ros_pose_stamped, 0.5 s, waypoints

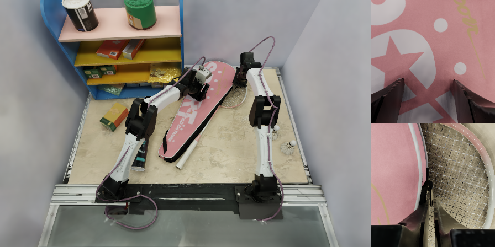R 592 -269 30, 47 1 -88, -28 -94 -16, 5. L 526 -66 54, 52 -59 -62, -72 -70 6, 60. Camera -166 10 954, 49 0 -87, 1 -100 0
right_pose: {position: {x: 0.5920, y: -0.2688, z: 0.0297}, orientation: {x: -0.957, y: 0.159, z: -0.236, w: 0.047}}
right_gripper: {position: 0.0047}
left_pose: {position: {x: 0.5261, y: -0.0657, z: 0.0537}, orientation: {x: 0.835, y: -0.339, z: 0.388, w: 0.193}}
left_gripper: {position: 0.0598}

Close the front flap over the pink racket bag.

right_pose: {position: {x: 0.5920, y: -0.2688, z: 0.0297}, orientation: {x: -0.959, y: 0.155, z: -0.233, w: 0.048}}
right_gripper: {position: 0.0000}
left_pose: {position: {x: 0.5381, y: -0.0737, z: 0.0517}, orientation: {x: 0.836, y: -0.313, z: 0.407, w: 0.195}}
